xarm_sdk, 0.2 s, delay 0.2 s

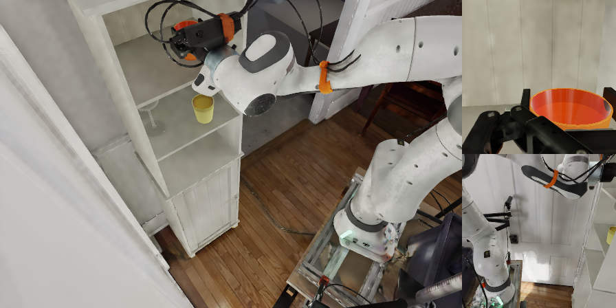R 645 109 970, 95 -32 2, -32 -95 0, 77. Camera 99 598 1385, 37 -46 -81, -78 -63 0
arm.set_servo_cartesian([644.8, 108.9, 970.1, 11.1, -88.7, 150.5])
arm.set_gripper_position(742)

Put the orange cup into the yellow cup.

arm.set_servo_cartesian([642.3, 107.7, 970.3, 3.9, -89.1, 157.6])
arm.set_gripper_position(355)
